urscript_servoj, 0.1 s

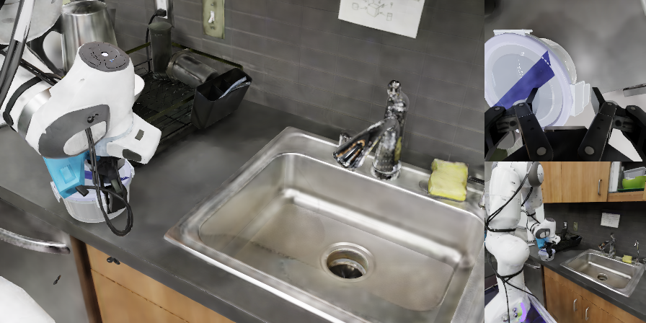R joints 5 9 31 -148 41 171 17, 411 287 191, 11 33 -94, -37 -86 -35, 68. Camera -92 -394 818, 67 48 -56, 59 -81 0
servoj([0.0851, 0.1614, 0.5374, -2.5789, 0.7138, 2.9791, 0.3019])
rq_move(60)

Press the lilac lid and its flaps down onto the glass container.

servoj([0.0977, 0.1788, 0.5366, -2.5826, 0.7045, 3.0183, 0.3103])
rq_move(93)
